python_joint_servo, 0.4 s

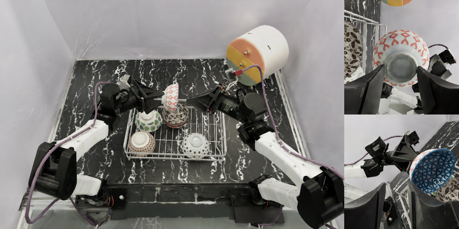R joints 25 62 38 34 -34 49, 263 -49 319, 50 86 13, 68 -29 -68, 35. L joints -17 77 41 24 38 -83, 323 70 242, 57 -81 -16, 9 -13 99, 49. Camera -194 8 960, 52 2 -85, 0 -100 -2
right.servo_j([0.439, 1.087, 0.659, 0.593, -0.591, 0.862])
right.gripper.move(0.035)
left.servo_j([-0.304, 1.345, 0.722, 0.411, 0.658, -1.453])
left.gripper.move(0.049)

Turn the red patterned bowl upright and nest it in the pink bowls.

right.servo_j([0.470, 1.167, 0.706, 0.656, -0.557, 0.844])
right.gripper.move(0.036)
left.servo_j([-0.280, 1.307, 0.699, 0.558, 0.645, -1.548])
left.gripper.move(0.036)
